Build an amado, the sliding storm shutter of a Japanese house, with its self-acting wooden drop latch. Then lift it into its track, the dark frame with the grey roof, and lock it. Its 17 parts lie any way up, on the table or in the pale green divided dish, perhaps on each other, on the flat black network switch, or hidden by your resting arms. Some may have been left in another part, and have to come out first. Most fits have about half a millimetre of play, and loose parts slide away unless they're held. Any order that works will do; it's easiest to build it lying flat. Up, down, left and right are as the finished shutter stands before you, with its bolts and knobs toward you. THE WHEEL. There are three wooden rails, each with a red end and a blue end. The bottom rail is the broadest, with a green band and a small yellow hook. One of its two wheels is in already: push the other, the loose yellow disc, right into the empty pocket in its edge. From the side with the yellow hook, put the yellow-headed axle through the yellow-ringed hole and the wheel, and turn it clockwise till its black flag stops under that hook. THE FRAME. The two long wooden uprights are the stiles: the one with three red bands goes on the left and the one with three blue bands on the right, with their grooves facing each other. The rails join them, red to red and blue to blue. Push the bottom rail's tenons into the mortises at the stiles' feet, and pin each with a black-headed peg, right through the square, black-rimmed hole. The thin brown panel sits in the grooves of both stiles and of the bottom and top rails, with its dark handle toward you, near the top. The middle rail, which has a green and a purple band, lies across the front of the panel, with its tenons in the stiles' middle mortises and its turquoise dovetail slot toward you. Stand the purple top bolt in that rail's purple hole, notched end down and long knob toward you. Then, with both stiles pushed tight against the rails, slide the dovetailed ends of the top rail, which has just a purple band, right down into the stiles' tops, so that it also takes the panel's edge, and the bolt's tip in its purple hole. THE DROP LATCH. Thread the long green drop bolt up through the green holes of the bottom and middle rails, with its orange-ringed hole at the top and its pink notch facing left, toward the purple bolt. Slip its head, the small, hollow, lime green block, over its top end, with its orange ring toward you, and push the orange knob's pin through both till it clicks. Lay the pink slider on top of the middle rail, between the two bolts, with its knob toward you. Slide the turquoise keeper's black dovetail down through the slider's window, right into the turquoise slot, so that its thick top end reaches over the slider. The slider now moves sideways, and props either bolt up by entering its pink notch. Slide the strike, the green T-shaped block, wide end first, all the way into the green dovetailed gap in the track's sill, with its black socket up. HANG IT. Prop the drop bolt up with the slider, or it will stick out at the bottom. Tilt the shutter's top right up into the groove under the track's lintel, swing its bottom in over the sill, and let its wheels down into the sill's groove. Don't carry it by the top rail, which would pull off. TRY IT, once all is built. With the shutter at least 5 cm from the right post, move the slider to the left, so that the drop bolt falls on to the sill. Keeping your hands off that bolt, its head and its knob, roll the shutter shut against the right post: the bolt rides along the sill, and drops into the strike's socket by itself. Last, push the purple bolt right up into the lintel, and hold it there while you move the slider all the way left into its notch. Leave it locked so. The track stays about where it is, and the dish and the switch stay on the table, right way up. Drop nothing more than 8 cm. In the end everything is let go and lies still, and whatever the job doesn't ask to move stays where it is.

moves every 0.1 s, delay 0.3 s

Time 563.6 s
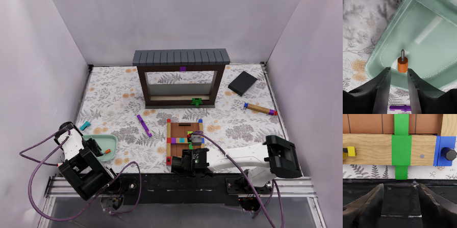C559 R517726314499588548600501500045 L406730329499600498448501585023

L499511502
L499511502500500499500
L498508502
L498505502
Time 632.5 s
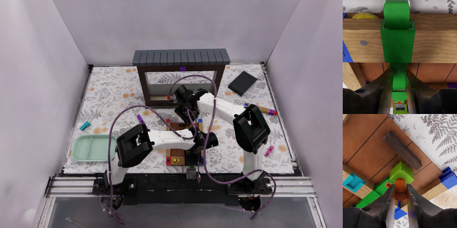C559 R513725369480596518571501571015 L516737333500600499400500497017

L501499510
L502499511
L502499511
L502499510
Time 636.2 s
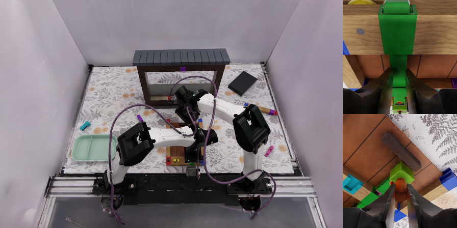C559 R513726369480596518571501571015 L516737336500600499400500498017

L500500503
hold
hold
hold
hold
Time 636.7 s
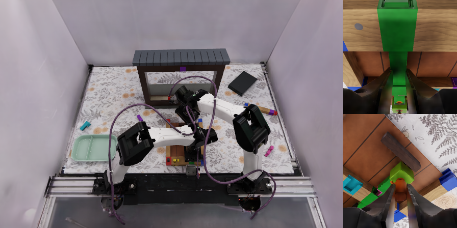C559 R513726369480596519571501571015 L516737337500600500400500498017

hold
hold
R500499499
R500498499
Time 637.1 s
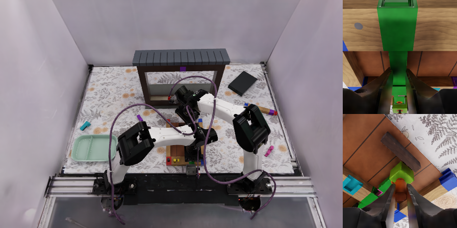C559 R513726369480596519571501571015 L516737337500600500400500498017

R500497499
R500495499
R500494499
R500493499
R500493499
R499493500
R499493500
R499493500
R499493500
R499493500
R499493500
R499495500
R498496501
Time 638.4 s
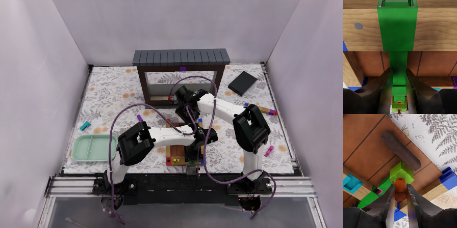C559 R513726369481596518571501571015 L516737337500600499400500498017

R498497501
R498497502
R499498502
R499498502
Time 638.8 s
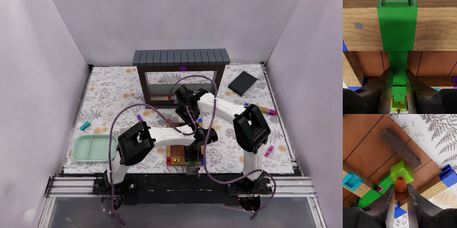C559 R514725369481597518571501571015 L516737337500600500400500498017

R499498501
R498498501
R498499501
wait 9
R498499501
R498499501
R497498501
R498499501
hold
hold
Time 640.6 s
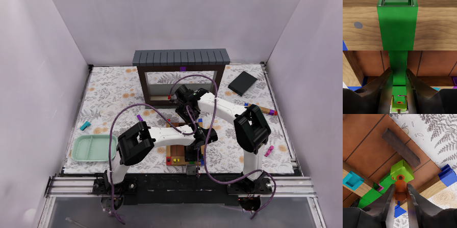C559 R513724369481596518571501571015 L516737337500600500400500498017

hold
hold
hold
hold
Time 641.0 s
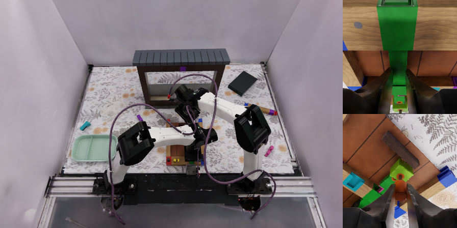C559 R513724369480596519571501571015 L516737337500600499400500498017

hold
L500501501
L500501503
L500501505
L500501507
L500501508
L500501510
L499501510
L500501509
R501502499 L499501508
R501502498 L499501507
R501502498 L499501507
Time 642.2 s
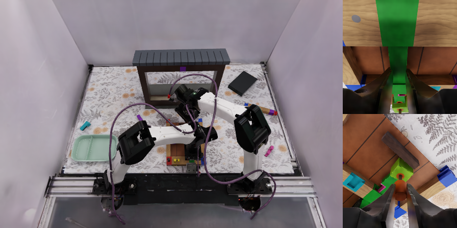C559 R513724370480596520571501570015 L516737339500600499400500497017

R501502498 L499501506
R501502498 L499501506
R501502498 L499501506
R501502497 L499501505
R501502497 L500501504
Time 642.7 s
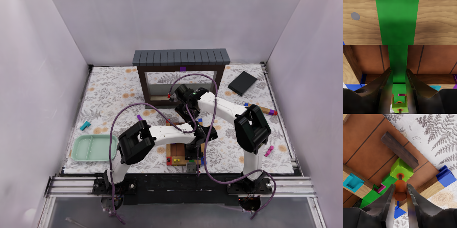C559 R513723370480596520571500570015 L517737339500600499400500497017

R501503497 L500502503
R501503496 L500501502
R500502497 L500501502
R500502497 L500501502
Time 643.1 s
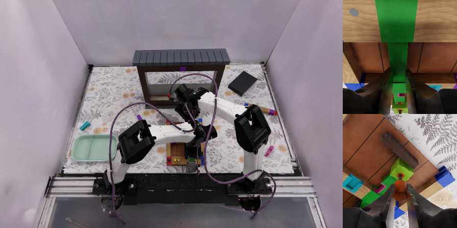C559 R513723370480596521571500570015 L516737340500600498400500498017

R500502497 L500501502
R500502497 L500502502
R500502498 L500501502
R500502497 L500501502
R500502498 L500502502
R500502497 L500501502
R500502498 L500501502
R500502498 L500501502
R500502498 L500502502
R500502498 L500501502
R500502498 L500501502
R500502498 L500502502
R500502498 L500501502
R500502497 L500501502
R500503497 L500501502
R501504496 L500501502
R501505495 L500502502
R501505495 L500501502
R501505494 L500501502
R501503494 L500501502
R502503494 L500501502
R501502494 L500501502
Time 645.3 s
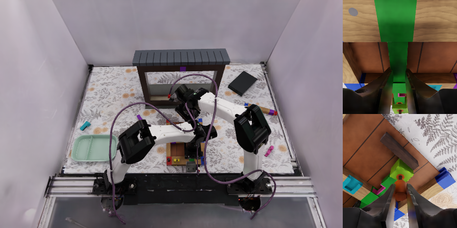C559 R513724371480596521571500570015 L516737340500600498400500498017

R501501494 L500501502
R501501494 L500501502
R501501494 L500501502
R501501494 L500501502
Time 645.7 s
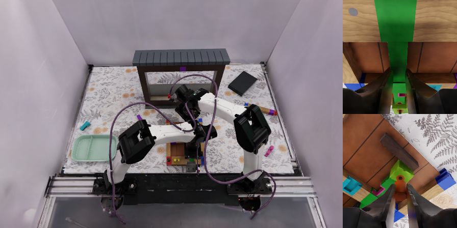C559 R513725371480596521571500570015 L516737340500600498400500498017

R502500494 L500501502
R501500494 L500501502
R501500494 L500501502
R505498498500501498490 L500501502
R509496503502501497490 L500501502
R512495506504502496490 L500501502
R514494508505502495490 L500501502
R515493510506502494490 L500501502
R515493510506502494490 L500501502
R517492512507503493490 L500501502
R519491514508503493490 L500501502
R521490517509504492490 L500501502
R521489519510504492490 L500501502
R519489517510503493490 L500501502
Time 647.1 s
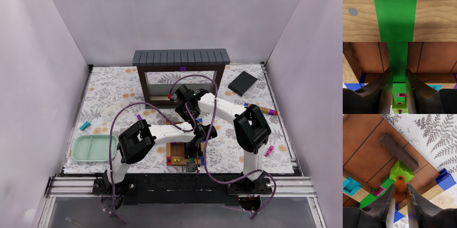C559 R513725370480596521571500570015 L516737340500600498400500498017

R518489517510503493490
R518489517510503493490
R518489517510503493490
R518489517510503493490
R518489517510503493490
R518489516509503493490
R516489516509503493490
R514490515508503494490 L498502500
R512491514508503495490 L497502499
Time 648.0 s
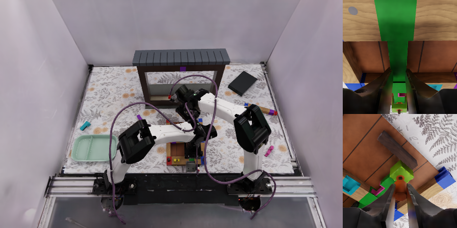C559 R514725370481596521571498570015 L517737340501600498400501499017

R510491513507502496490 L495502498499497502490
R507493511506502497490 L493502496499497502490
R505495510505502497490 L492502495498497503490
R504498509504502498490 L491502494498497503490
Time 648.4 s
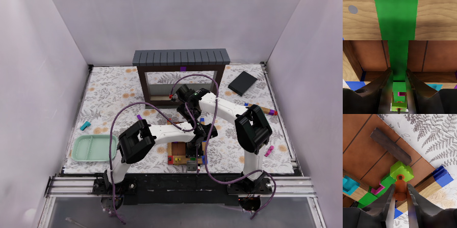C559 R516724372484596524572494570015 L519737342503600501400503500017

R500501507 L492501494498498503490
R487501501500499504490 L493501494498501503490
R481502497499497506490 L494501494498502502490
R481502497498497507490 L495501494498503502490
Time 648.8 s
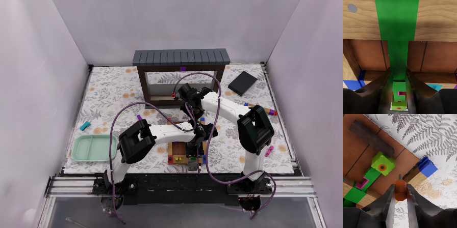C559 R522722374493595529573485567016 L519737342503600501400503497017

R483502498498498506490 L495501494498503502490
R485502498498498506490 L495501494498502502490
R490502498498499504490 L495501494498502502490
R495504498 L495501495498502502490
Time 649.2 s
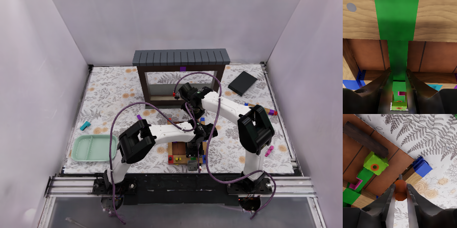C559 R522722375491595530573486567016 L518737342503600501400503496017

R499505499 L495501495498502502490
R501505499 L495501495499502502490
R501504500 L495501495499502502490
R502502500 L495501496498502502490
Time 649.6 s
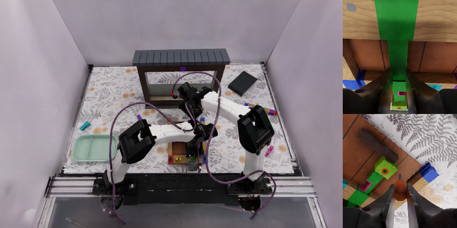C559 R519721375487595529572489568016 L518737342503600501400503496017

L495501496498502502490
L495501496498502502490
L495501496498502502490
L495501493498502502490
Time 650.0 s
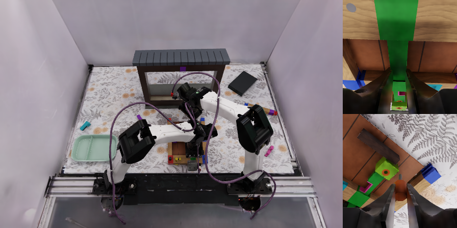C559 R519722375487595528573489568016 L518737342503600501400503496017

L496501491
L496501489
L496501487
L496500486
L497500484
L498500483
L499500482
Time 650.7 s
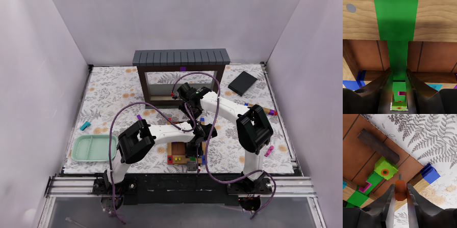C559 R519722375487595528573489568016 L517737342502600501400502497017

L500500483
L500500485
L501500486
L501500487497499500490
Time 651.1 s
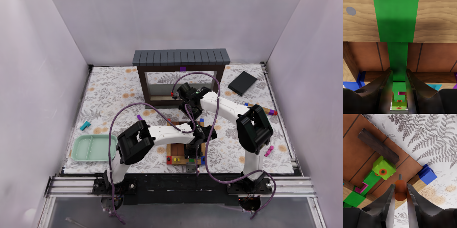C559 R519722375487595528573489568016 L516737340501600502400501498017

L501500487497499500490
L501500487497499500490
L501500487497499500490
L501500488497499500490
L502500490
L502500490497500499490
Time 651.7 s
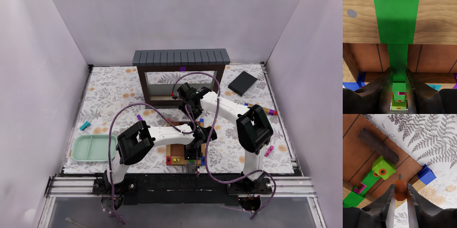C559 R519722375487595528573489568016 L516737340500600502400501498017

L502499491497500499490
L502500491
L502500492497500499490
L502500493
L502500494
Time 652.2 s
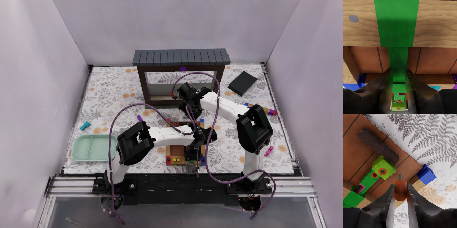C559 R519723374488595528573489568016 L516737339500600502400500498017

L501500495
L502500496
L502500496
L502500497
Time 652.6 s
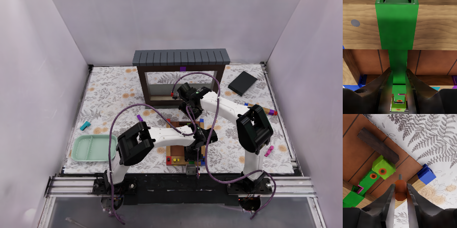C559 R519723374488595528573489568016 L516737338500600502400500498017

L502500497
L502500497498500499519
L502500497498500499519
L502500498499500499518
L506496510505500498500
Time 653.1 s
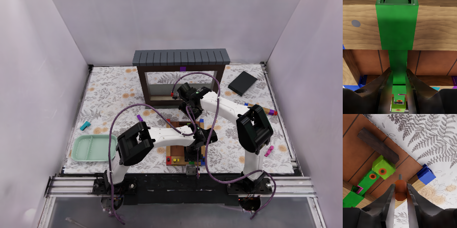C559 R519723374488595528573489568016 L516737337500600502400500497018

L506496512506500498500
L506496513506500498500
L506496513506500498500
L507496509506501498500
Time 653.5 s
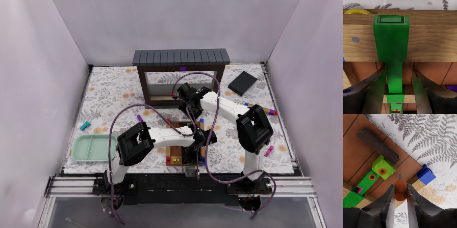C559 R519723374488595528573489568016 L515738333499600495400499497035

L507495506506501498500
L507495503506501498500
L507494501506501498500
L506494503506501498500
L504494504506500497500
L504493503506500497500
L503493504506500497500
L504493505506500497500
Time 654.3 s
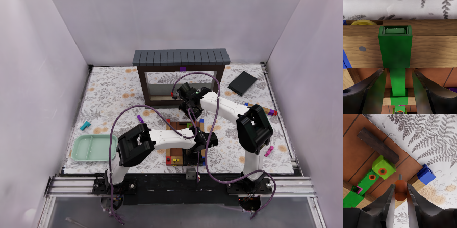C559 R519723374488595528573489568016 L516738331499600495400499499035

L504493507505499497500
L504493509505499497500
L504493509505499497500
L504493509505499497500
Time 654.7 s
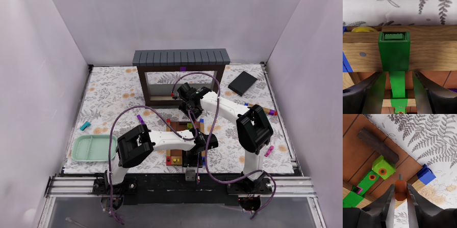C559 R519723374488595528573489568016 L516738330499600495400499500035

L504493509505499497500
L504493508505499497500
L504495506504500498500
L503498504
L501501502
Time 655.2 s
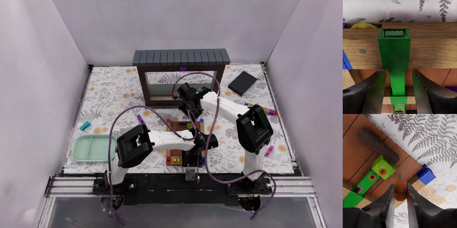C559 R519723374488595528573489568016 L516736331500600498400500499035

hold
hold
hold
hold
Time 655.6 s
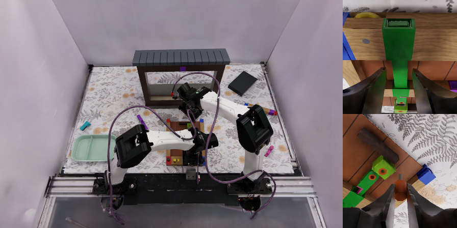C559 R519723374488595528573489568016 L517736332501600501400501499035

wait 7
L500502497
L500502495
L499503494
L499503492498500501500
L498503494
L498502496
L498502496499499501465
L498502496499499501465
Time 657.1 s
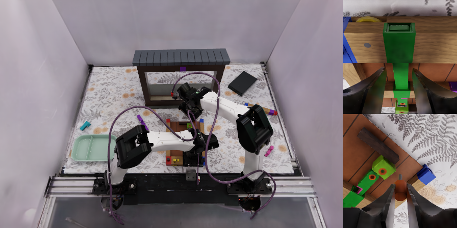C559 R519723374488595528573489568016 L517736331501600501400501500035

L498502496499499501477
L499502496499499500484
L499502497499499500484
L499502497499499500484
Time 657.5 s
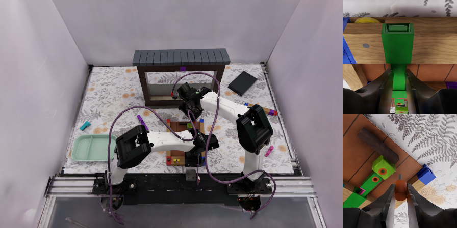C559 R519723374488595528573489568016 L517736331501600501400501500017

L499502497
L499502497
L499502498
L499502498
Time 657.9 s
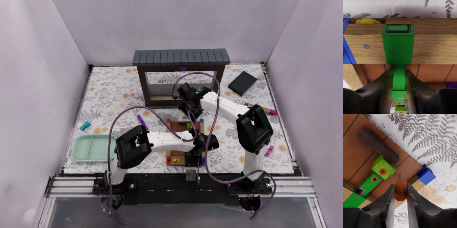C559 R519723374488595528573489568016 L517736331501600501400501500017

L499502498
L499502498
L499502498
L499502498
L499502498
L499502499
L498502500
L498502501499499501490
L498502502
L498502503
L498502502
L498502502
L498502502
L498502502
L499502502
L499502501
L499502501
L499502501
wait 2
L499502502499499500490
L499502503
L499502505
L499502506499498500490
L499502507
L499502508
L498502510
L498502511500497501490
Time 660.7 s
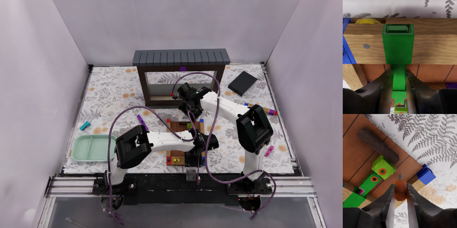C559 R519723374488595528573489568016 L517736331501600500400501499017

L498503510
L498503510
L498503510
L498502510
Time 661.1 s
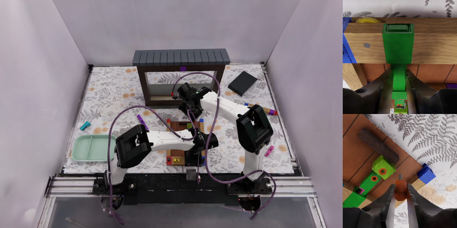C559 R519723374488595528573489568015 L517736331501600498400501499017

L498503510
L498503510
L498503510
L498503510
L499501511503499500490
L500500512503500499490
L501499513503500498490
L502498515504501497490
L502498515504501497490
L502498514504500497490
L501499514504500498490
L501499514504500498490
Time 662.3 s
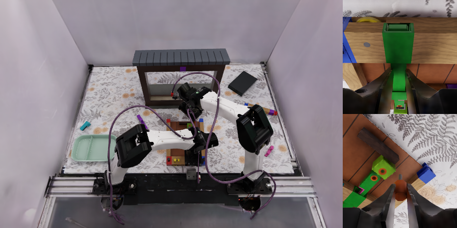C559 R519722374488595528573489568015 L517736331501600497400501498017

L501498514504500498490
L501498514504500498490
L501499514504500498490
L501498514504500498490
L501498514504500498490
L501497513504500498490
L501497513505500498490
L501496513505500498490
L501496513505500498490
L501495512505500498490
L501495512505500498490
L502495513505500498490
L502495513505500498490
L502495513505500498490
L502495513505500498490
L502495513505500498490
L502495513505500497490
L502495513505501498490
L502495513505500498490
L502495513505500498490
L502495514505500498490
L502495514505500497490
L502495514505500497490
L502495514505500498490
L502495515505500498490
L502495515506500498490
L503495515506499498490
L503495516506499498490
L503495516506499497490
L503495516506499498490
L503495516506499497490
L502495515506499498490
L503495516506499498490
L502495516506499498490
L503495516506499497490
L503495516506499497490
L502496512505500498490
L500499504502500500490
L499500500500500500490
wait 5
L500498502
L500497503
L500495503
L500493504
L500493504
L500494504
L500494504
L500494504
L500494504
L500494504
L500494504
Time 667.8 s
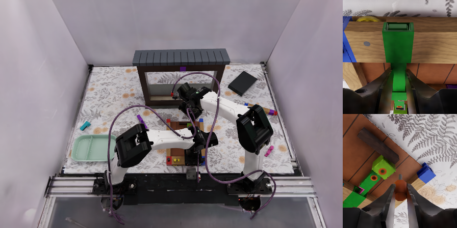C559 R519722374488595528573489568015 L517736331502600496400502498017

L501494503
L501494503
L502495502
L502495502
L503495502
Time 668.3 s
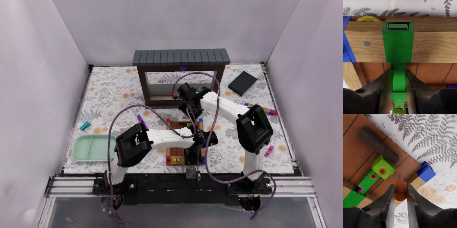C559 R519722374488595528573489568015 L516736332501600495400501497017

L503496502
L503496502
L503496502
L503497502
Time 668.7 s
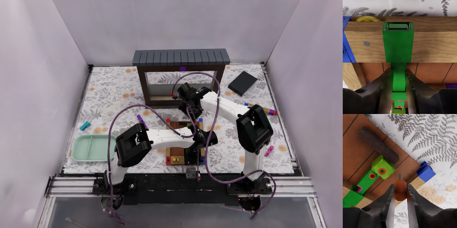C559 R519722374488595528573489568015 L516735332501600495400500497017

L503497502
L503497502
L503497502
L503497503
L504497504
L504497506
L504498507
L503499508
L502500508
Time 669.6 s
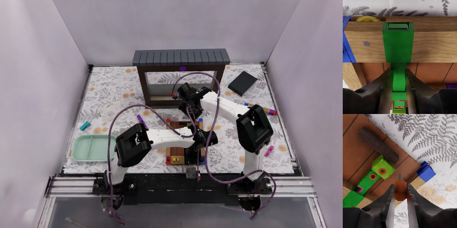C559 R519722374488595528573489568015 L516735332501600495400501498017

L501501506
L501502504
L500503502
L500503501
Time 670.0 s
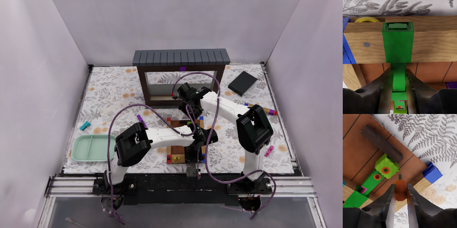C559 R519722374488595528573489568015 L517734334502600496400502498017

L500503501
L500503501
L500503501
L500503501
L500504501
L500505501
L500506501
L501506501
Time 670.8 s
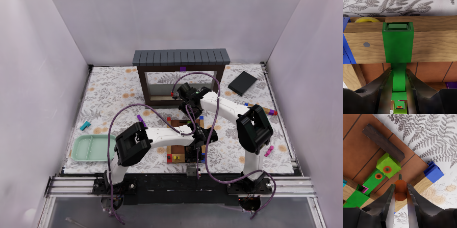C559 R519722374488595528573489568015 L517734334502600496400502498017

L501505501
L500504501
L500504501500499500533
L500503501500499500533
